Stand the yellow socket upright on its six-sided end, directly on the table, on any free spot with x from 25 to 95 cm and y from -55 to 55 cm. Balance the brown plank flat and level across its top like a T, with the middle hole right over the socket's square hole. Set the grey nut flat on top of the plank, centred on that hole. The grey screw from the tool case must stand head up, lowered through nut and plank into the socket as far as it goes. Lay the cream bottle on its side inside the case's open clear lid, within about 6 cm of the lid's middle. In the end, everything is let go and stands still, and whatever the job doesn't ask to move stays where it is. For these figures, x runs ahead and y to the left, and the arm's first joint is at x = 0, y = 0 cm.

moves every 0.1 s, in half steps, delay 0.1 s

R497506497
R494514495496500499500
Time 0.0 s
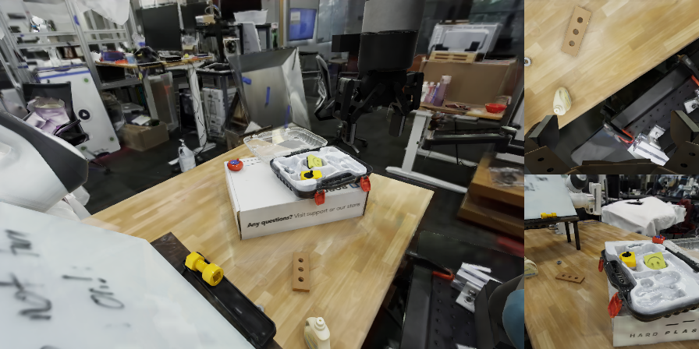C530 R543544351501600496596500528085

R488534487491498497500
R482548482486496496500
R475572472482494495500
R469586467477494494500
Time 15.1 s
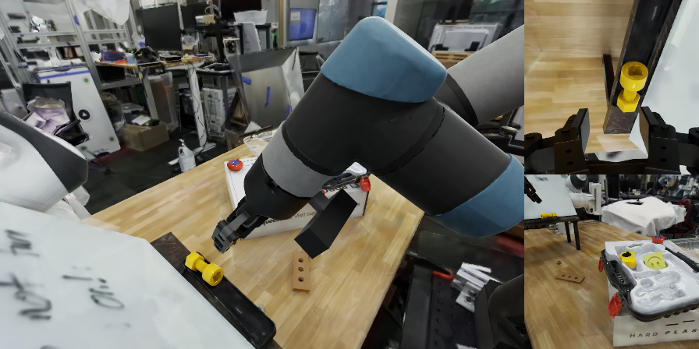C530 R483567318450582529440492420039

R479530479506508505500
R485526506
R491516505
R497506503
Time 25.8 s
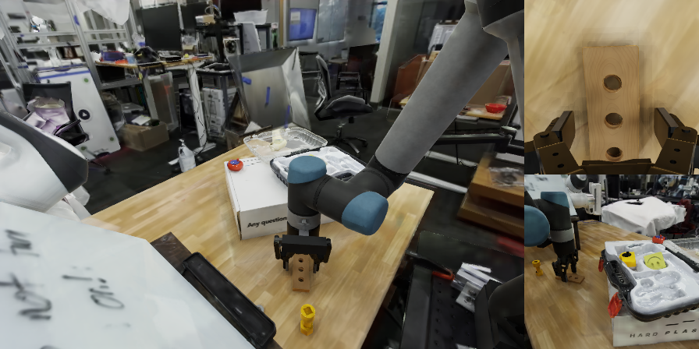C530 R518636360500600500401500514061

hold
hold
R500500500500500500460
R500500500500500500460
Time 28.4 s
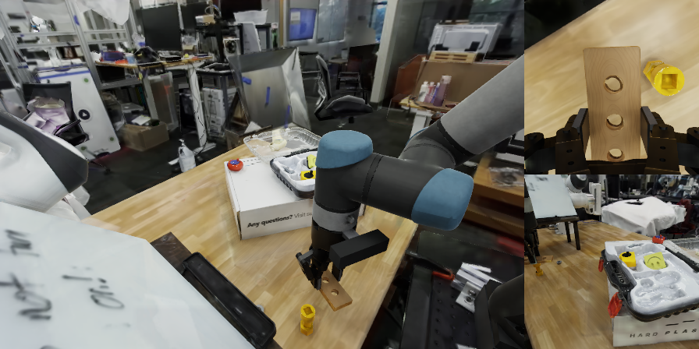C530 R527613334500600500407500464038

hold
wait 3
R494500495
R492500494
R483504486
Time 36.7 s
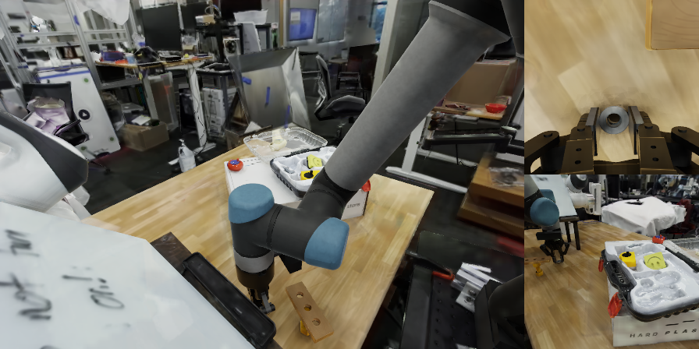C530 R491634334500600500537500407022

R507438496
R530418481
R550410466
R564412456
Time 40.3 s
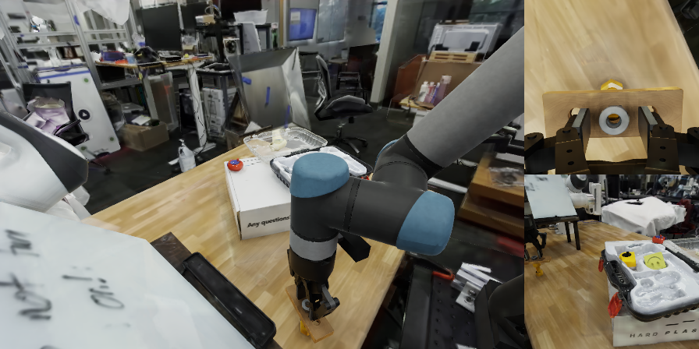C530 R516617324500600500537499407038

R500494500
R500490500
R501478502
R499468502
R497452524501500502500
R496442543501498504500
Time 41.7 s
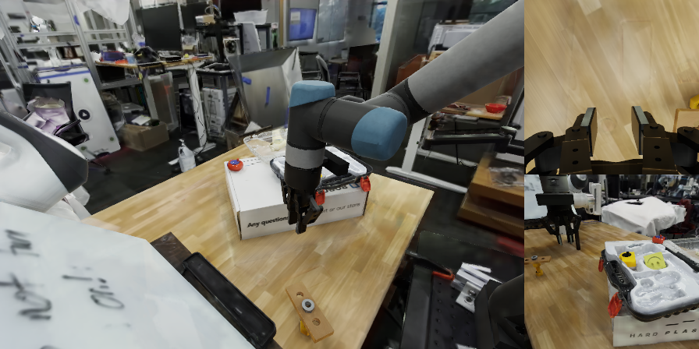C530 R514599361494600498541500409028

R494466635495496506494
R494468635495496506500
R493468638496496507494
R494470635496496507500
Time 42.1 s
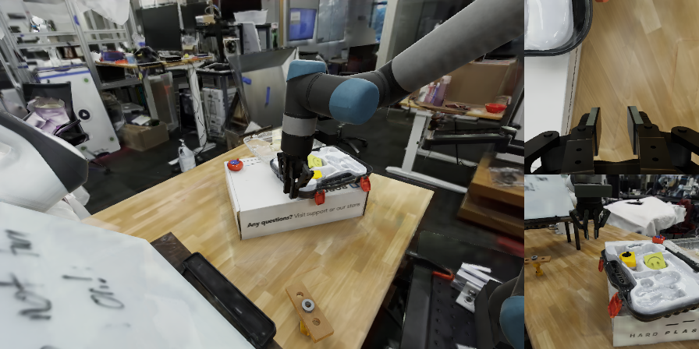C530 R513592389490599495543500410022

R495474625498496507495
R494478614497498505500
R496488593497498505500
R496492578
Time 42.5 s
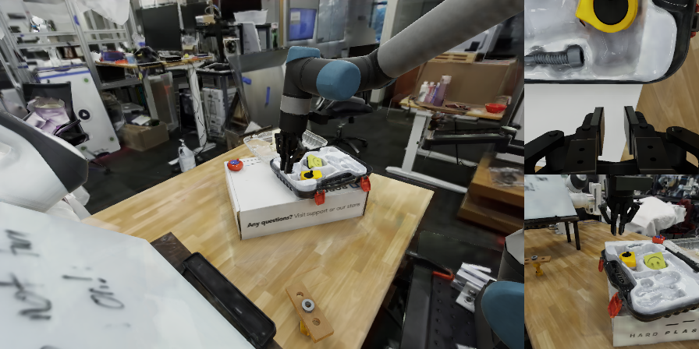C530 R512588411486599493545500411017

R498498551
R498498534498498501500
R500502513
R498502507
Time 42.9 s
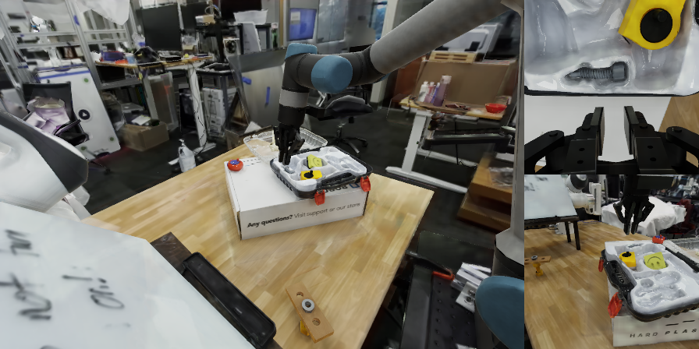C530 R512587420485599492546500411017

hold
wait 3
R502500499497500505500
R502500501496500507500
R508502500489500518500
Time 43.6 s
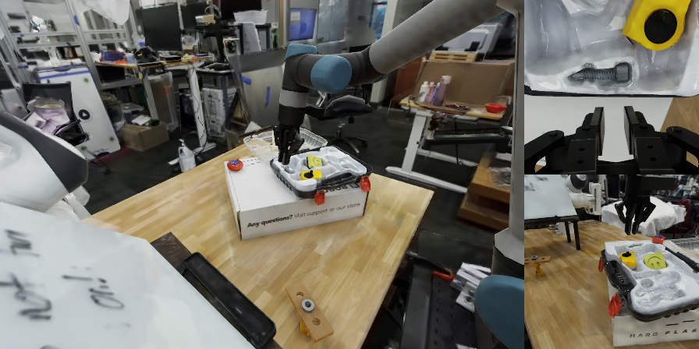C530 R512587420484598491546499411017

R511502501484500524500
R517504501476500538500
R518502503473500543500
R523508501466502554500
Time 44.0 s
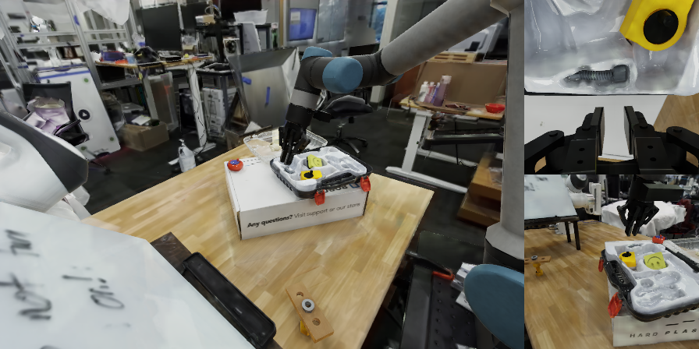C530 R514588420467592480547498412017

R526510503461502560500
R521518502469502545500
R513522502483500526500
R504522499496500507500
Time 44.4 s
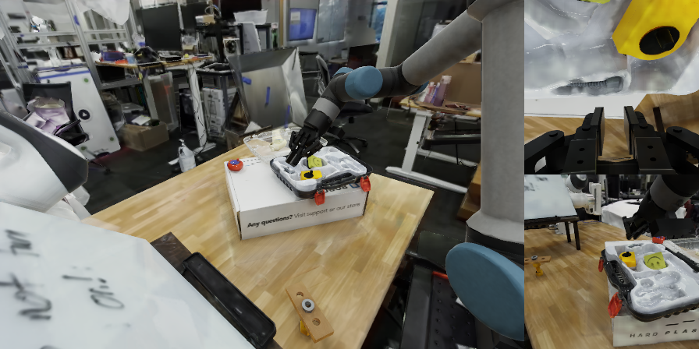C530 R518590421441572464547495412017

R502518499
R499510498
R502508499
R502504499
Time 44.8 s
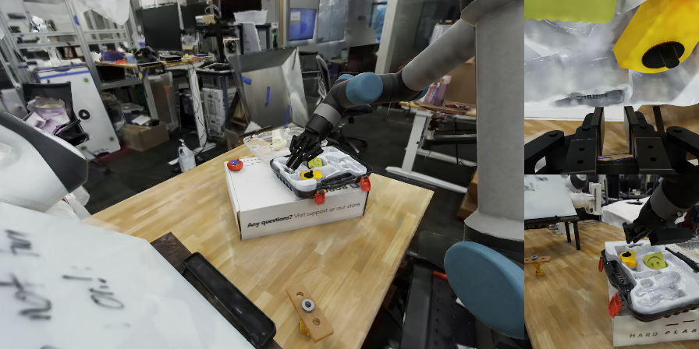C530 R518592421439570463547495412017

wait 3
R500504500
R499506498
R499506498
R499504498
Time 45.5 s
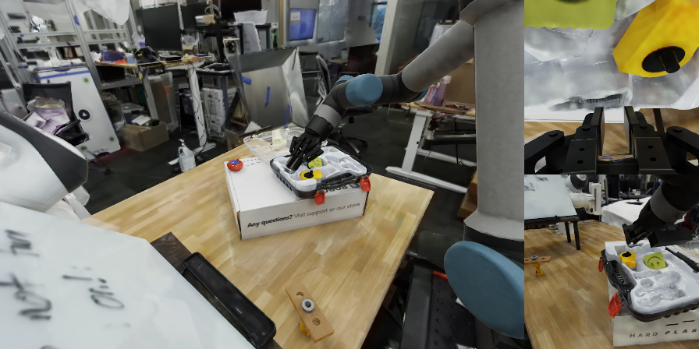C530 R518593421439570463547495412017

R500504500
R500506500
R500506500
R500504500
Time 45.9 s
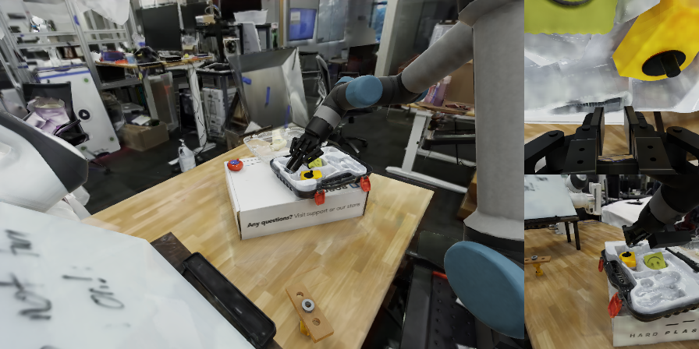C530 R518594421439570463547495412017

R499502502
R499502502
R499502502
R499502502
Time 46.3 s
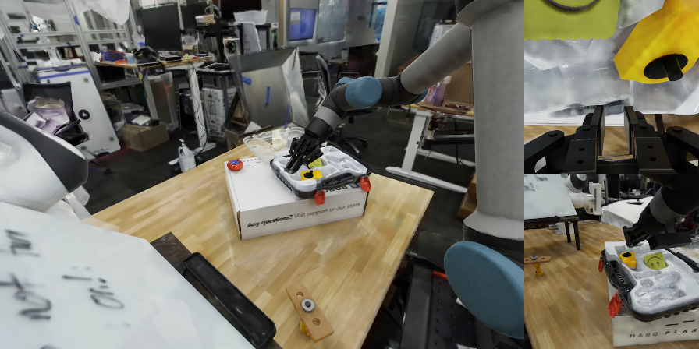C530 R518595421439570463547495412017

R499502502
R497504503
hold
hold
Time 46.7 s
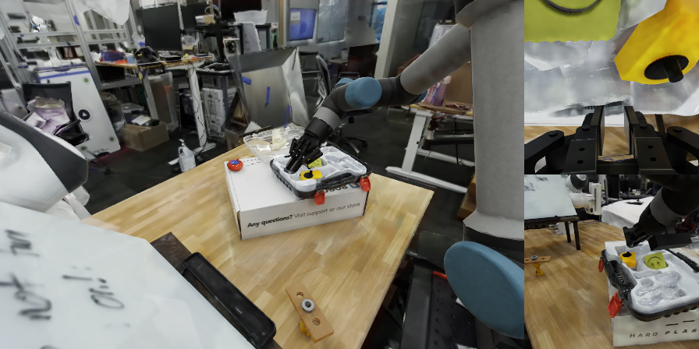C530 R518595421439570463547495412017

hold
hold
R501500502499500498483
R501500502499500498483
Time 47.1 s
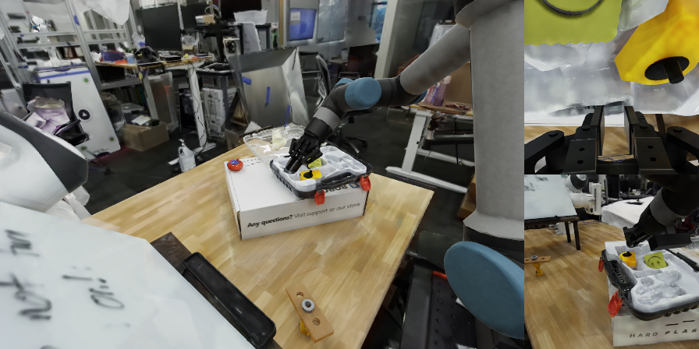C530 R518595421439570463547495412017

R501500502499500498484
R500500500502500499491
R501500502502500499491
R502498499500500500491
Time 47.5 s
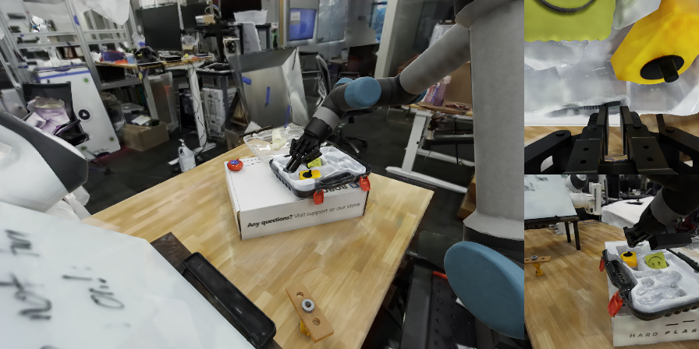C530 R518595422439570463547494412009

hold
hold
R500496500
R500494500
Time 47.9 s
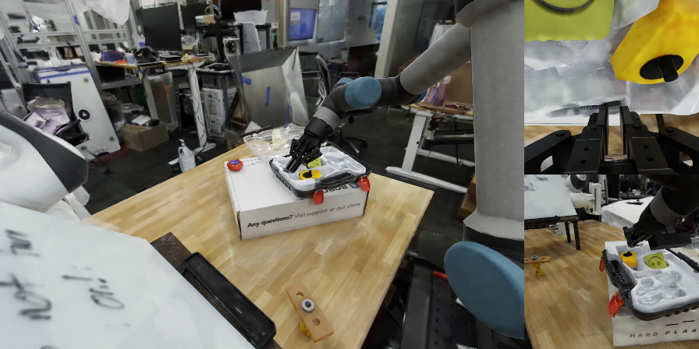C530 R518595421439570463547494412009

R502490499
R502486499
R502482499
R502478499
R500476500
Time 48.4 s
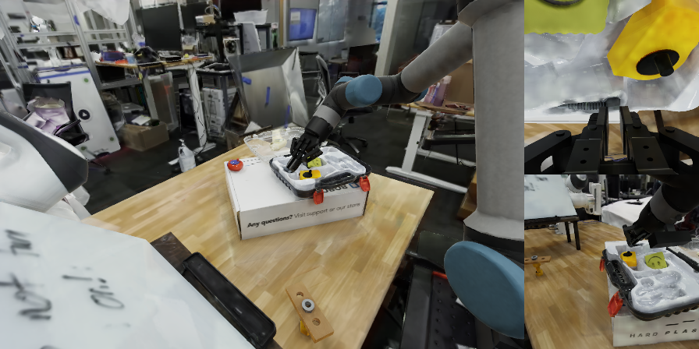C530 R518593421439570463547494412009

R501474502
R501476502
R501478502
R501486502
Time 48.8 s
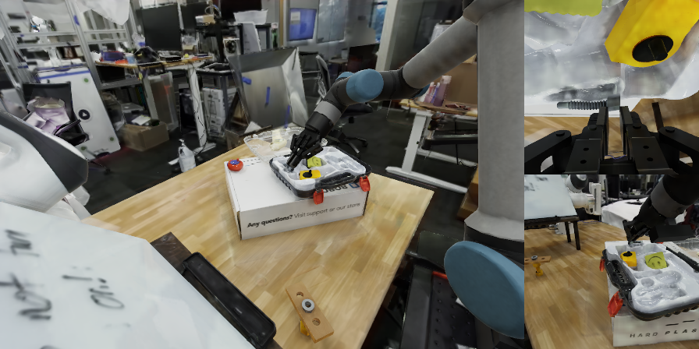C530 R518590421439570463547494412009

R501490502
R501494502
R501494502
R501494502
R501494502
R500496500
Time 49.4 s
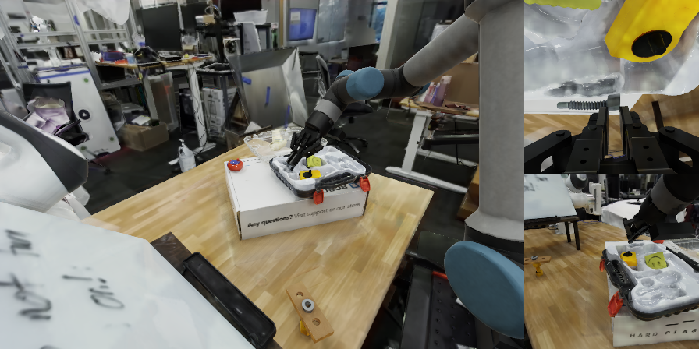C530 R518589421439570463547494412009

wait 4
R498494499
R496488499501500498491
R484478494505504494491
R472474490507508489491
